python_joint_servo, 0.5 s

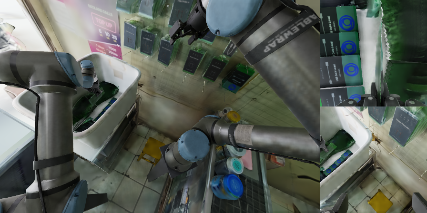R joints -72 -54 -110 -79 84 15, 370 -353 435, 48 3 -88, 2 -100 -2, 88. L joints -98 -156 -70 -46 91 217, 726 74 -201, -3 4 -100, 71 70 1, 9. Camera -59 -40 663, 49 -36 -80, -37 -91 19
right.servo_j([-1.251, -0.940, -1.922, -1.385, 1.468, 0.269])
right.gripper.move(0.088)
left.servo_j([-1.711, -2.716, -1.226, -0.800, 1.584, 3.793])
left.gripper.move(0.009)

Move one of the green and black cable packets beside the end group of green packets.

left.servo_j([-1.731, -2.794, -1.034, -0.952, 1.604, 3.771])
left.gripper.move(0.000)
